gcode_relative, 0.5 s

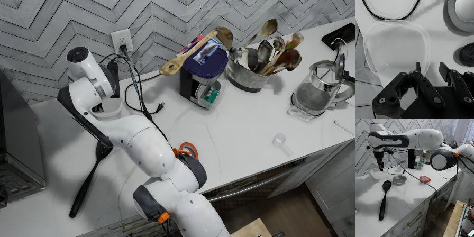R 795 124 116, 10 -4 -99, -94 33 -10, 42. Camera 68 146 1138, 44 -23 -87, -46 -89 0

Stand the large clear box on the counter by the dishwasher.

G91 G1 X-0.5 Y-0.5 Z-0.8 A0.0 B0.0 C0.0 S42.1
